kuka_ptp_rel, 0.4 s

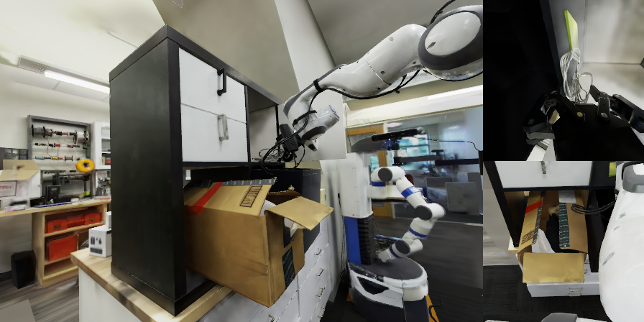R joints -17 24 -5 -88 79 178 13, 765 -373 436, 87 -31 -38, 36 -14 92, 72. Camera 367 522 356, 57 -82 6, -82 -57 -5

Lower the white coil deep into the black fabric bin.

PTP_REL {A1 2.04, A2 0.23, A3 -2.62, A4 -0.05, A5 -1.06, A6 -0.42, A7 2.10}
GRIP(7.1)
